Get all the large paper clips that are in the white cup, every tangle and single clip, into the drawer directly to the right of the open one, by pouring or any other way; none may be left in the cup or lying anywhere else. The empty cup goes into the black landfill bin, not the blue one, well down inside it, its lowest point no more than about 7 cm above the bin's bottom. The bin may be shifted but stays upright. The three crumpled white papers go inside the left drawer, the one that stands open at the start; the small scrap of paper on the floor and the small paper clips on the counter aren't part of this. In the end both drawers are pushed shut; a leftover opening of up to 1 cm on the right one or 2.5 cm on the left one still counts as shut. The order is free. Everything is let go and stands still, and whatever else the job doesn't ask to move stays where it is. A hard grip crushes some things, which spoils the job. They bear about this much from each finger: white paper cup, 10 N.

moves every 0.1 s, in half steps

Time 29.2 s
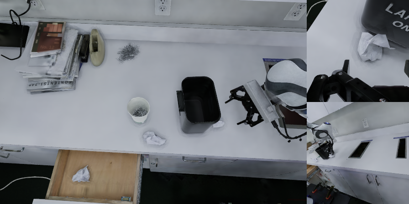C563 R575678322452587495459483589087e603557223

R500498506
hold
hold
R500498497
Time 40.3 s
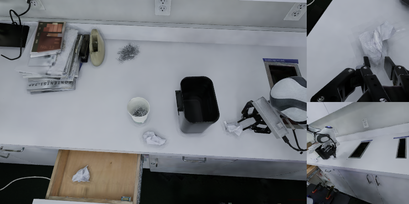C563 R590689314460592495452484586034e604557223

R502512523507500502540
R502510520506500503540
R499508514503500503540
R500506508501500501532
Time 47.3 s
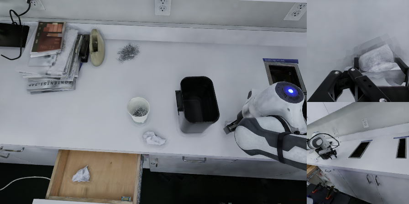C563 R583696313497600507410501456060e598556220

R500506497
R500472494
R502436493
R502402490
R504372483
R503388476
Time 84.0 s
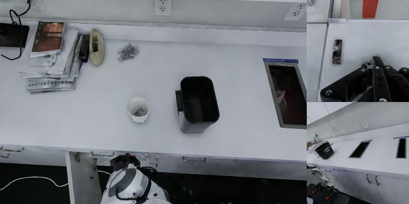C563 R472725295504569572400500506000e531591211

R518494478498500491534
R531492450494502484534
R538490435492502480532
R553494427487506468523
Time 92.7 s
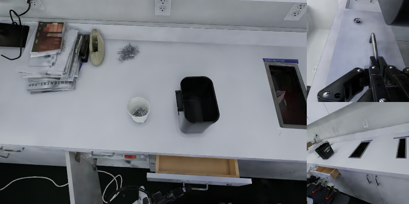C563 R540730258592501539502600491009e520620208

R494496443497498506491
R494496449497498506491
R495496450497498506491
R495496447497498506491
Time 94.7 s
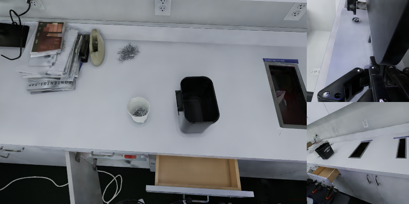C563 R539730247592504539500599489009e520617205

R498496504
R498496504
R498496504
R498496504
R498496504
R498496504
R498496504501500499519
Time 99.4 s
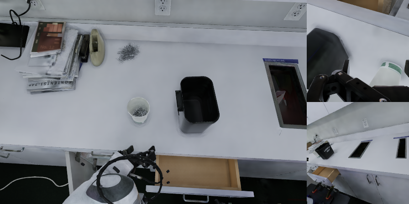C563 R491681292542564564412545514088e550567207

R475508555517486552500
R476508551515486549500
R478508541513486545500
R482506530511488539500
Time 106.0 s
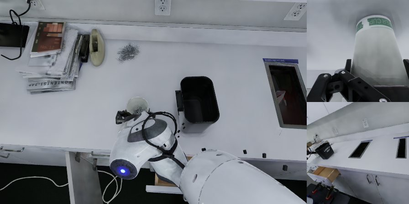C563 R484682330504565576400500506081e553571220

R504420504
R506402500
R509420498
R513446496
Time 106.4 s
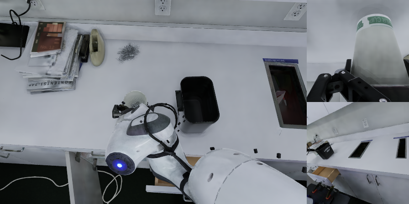C563 R483672331503565576400499505081e556568219

R517474492
R519492491
R519496491
R517494490
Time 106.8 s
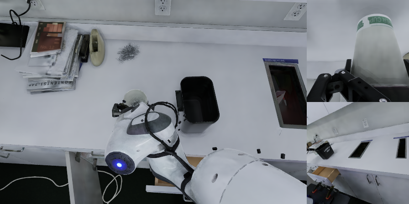C563 R483670331504565576400500505081e557567219

R515492492
R510490493
R506492495
R503496497
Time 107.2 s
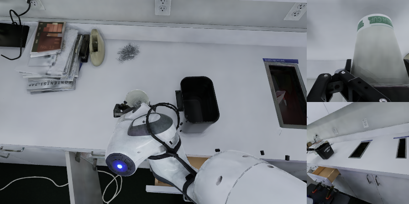C563 R485669330505564576400500506081e558566218

hold
hold
hold
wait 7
R519504480499504493500
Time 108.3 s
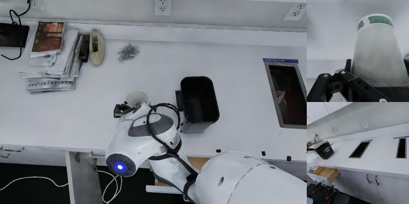C563 R485669330505564576400501506081e558566217

R542506459496506484500
R561508439495510477500
R554502443495508483500
R560498435494508481500
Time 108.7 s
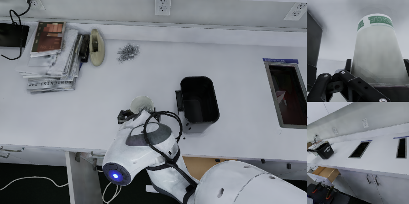C563 R491671324515564575401511510081e559564215

R568496432494510478500
R579498426493512477500
R562496438494508481500
R563496435494508481500
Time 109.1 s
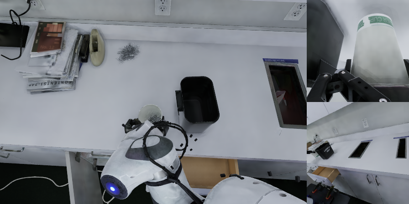C563 R500672316526563573404522515081e561561211

R570496434494508478500
R577498427494510476500
R561498439494508481500
R561498436494508481500
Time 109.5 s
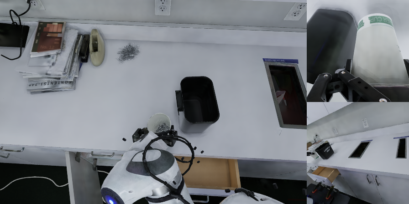C563 R508673308536562570407533518081e563559209

R565496435494510481500
R574498430493512477500
R558496442495508483500
R558496442495508483500
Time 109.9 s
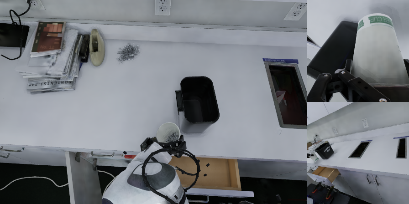C563 R518674298547558566413544522081e565558206

R565498441495508483500
R574500436494508481500
R558498448496506487500
R561500448496504490500
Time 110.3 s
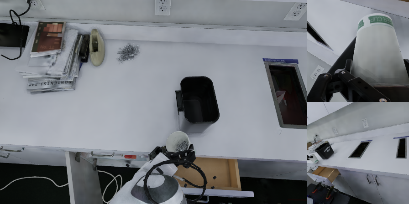C563 R527675290555555563419553525082e567557204

R566502445498504491500
R578506440498504491500
R563502451499504496500
R566504451
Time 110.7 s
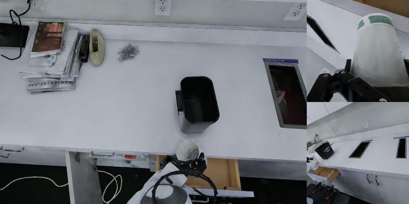C563 R536677284559552561423559524082e570555202

R568506449
R578510446504504504500
R563508456504502504500
R564510458501500499500
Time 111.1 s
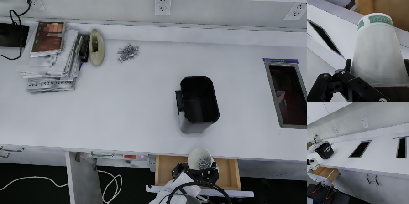C563 R547680276561552559425561525082e574553200

R566514459499500493500
R558514466500498492500
R547514474498498480500
R531512483494498470500
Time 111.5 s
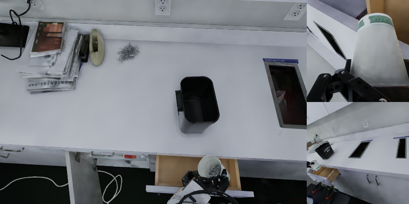C563 R556682271565548558430567523082e575553200

R517512492491498460500
R509518495487500453500
R500520500485502451500
R494520503485502448500
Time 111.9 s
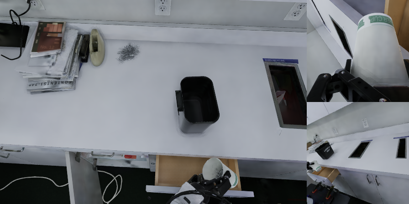C563 R560683269574537556446583517082e567557202

R491520505485502451500
R491518505485502451500
R491514505485502451500
R491512505485502451500
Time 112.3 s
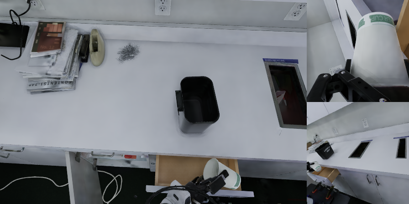C563 R560685269581521554469595509082e555564205

R490510504485502451500
R490508504485502451500
R489506502488502454500
R489504502488502457500
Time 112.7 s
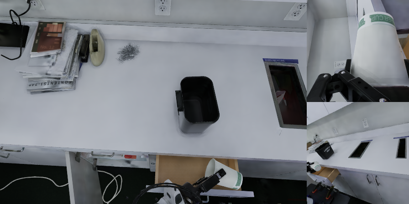C563 R561684269584505554493600502082e546571208

R489504502490502463500
R489502502492502467500
R489500502492502470500
R489498502493502471500
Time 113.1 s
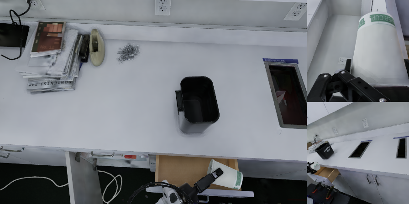C563 R560684269584493554510599496082e540577209

R488496505491502473500
R488496505491502473500
R488494505494502473500
R487494506494500473500
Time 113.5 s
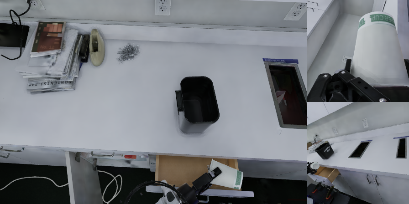C563 R560682269583484553524597491082e537581209

R484492506493500471500
R483492508493498471500
R480490510490498468500
R477486513490496466500
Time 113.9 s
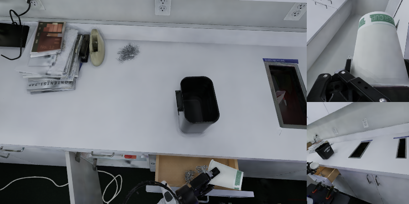C563 R560679268581474553538591486082e534585209

R475484514489496461500
R474484516489496461500
R474486516488496460500
R472486517486496461500
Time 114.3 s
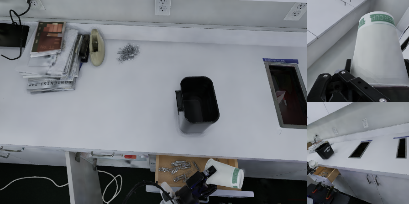C563 R557675269574462555556580480082e531588208

R472486517486496461500
R471484516488496463500
R477492513491494473500
R482500513495494486500
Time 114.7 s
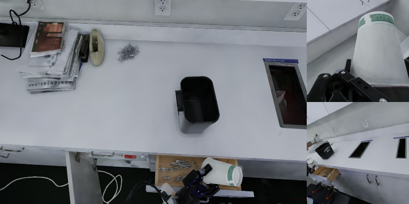C563 R555672269567453557569568476082e530591207

R487506512497494494500
R490508512
R492508512
R492508512
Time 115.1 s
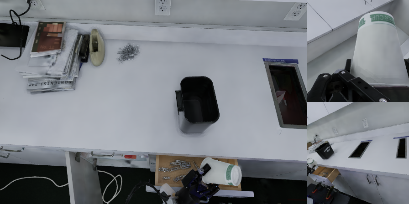C563 R554671270566452558570567476082e529592207

R495508510
R497508506
R498508504
R500506503
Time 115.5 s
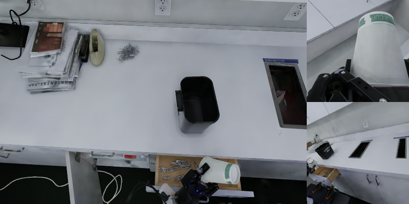C563 R553672271564451559571566477082e529592207

R500504503
R501504501
R501504501
R504504502
R504504502
R504502502
R504502502
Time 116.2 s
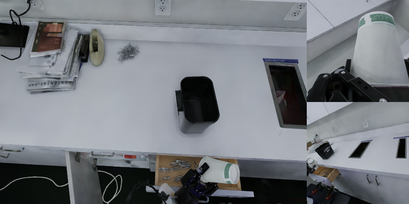C563 R553672271564452559571566477082e529592207

hold
hold
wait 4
R507480507508506515500
R511460515514512528500
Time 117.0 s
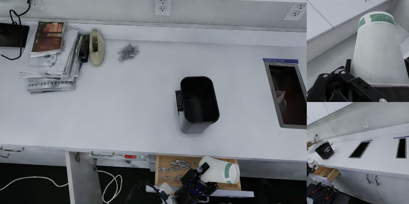C563 R553672271565453559570568478082e530591208

R517440522518518540500
R524426524520524549500
R527422524520528552500
R527424521522528553500
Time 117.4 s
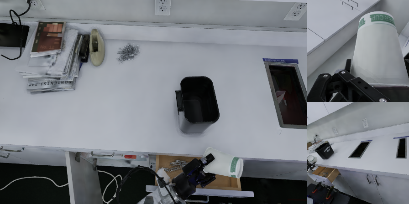C563 R555663277579461548552583481082e536583210

R524428521523526552500
R523434520524524551500
R519438521525524548500
R516440523525524548500
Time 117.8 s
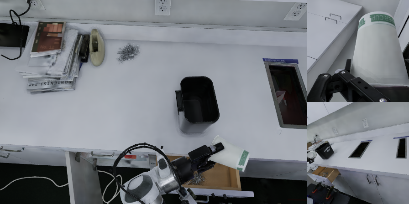C563 R557652282591476535530595488082e545573212

R510442526525526548500
R507444529527526548500
R503448533529526547500
R500450535530526545500
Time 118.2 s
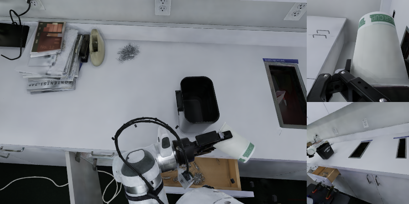C563 R558643289597493522507600500082e552568213

R497454535531526543500
R494458535531526543500
R490466534532526541500
R487470531534526540500
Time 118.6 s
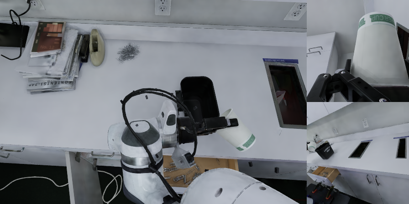C563 R558635296599509511489598518082e556566214

R486476529536526537500
R483480526537526534500
R482486525538526533500
R480490523538526533500
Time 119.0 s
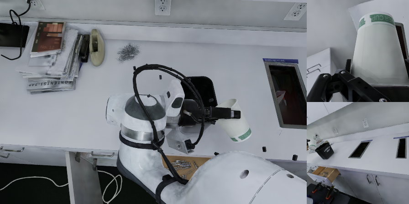C563 R558631301597524503477589539082e558565216

R479494522540526532500
R478498520538526530500
R478500520540526529500
R476502519541526527500
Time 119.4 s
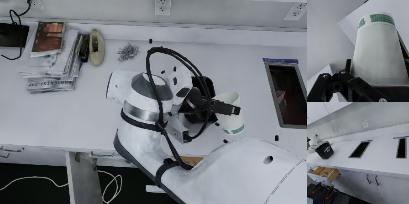C563 R557629305593536499471577558082e559565218

R475504520540528526500
R474506521540528526500
R472508526540528526500
R472510528540526526500
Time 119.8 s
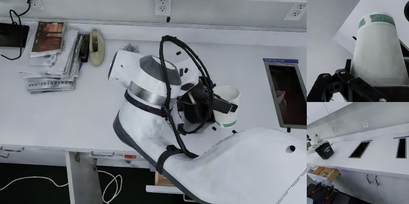C563 R555629310587549496472555579082e561565219

R469510531540526526500
R466512534541528525500
R464512538540528523500
R463514542540528523500
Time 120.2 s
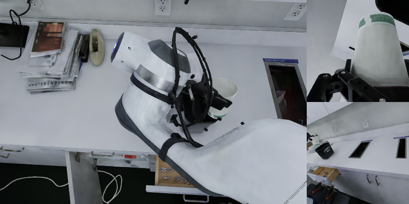C563 R552629316580560498478533592082e562565220

R462518545537528523500
R461518543534524520500
R464518538528520515500
R466518531521518514500
